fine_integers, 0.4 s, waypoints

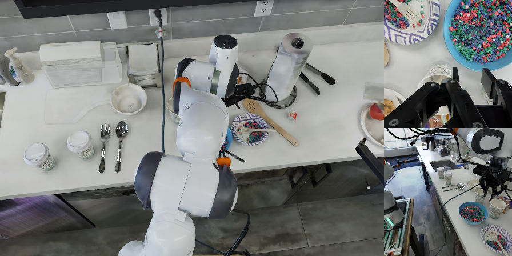R 595 -179 181, -3 -1 -100, -49 87 1, 35. Camera -56 -68 1268, 46 -1 -89, 0 -100 1
59513,-17894,18113,7929,-30033,55,3467

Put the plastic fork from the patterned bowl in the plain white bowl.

56834,-33765,15635,15846,-27109,-34,3516
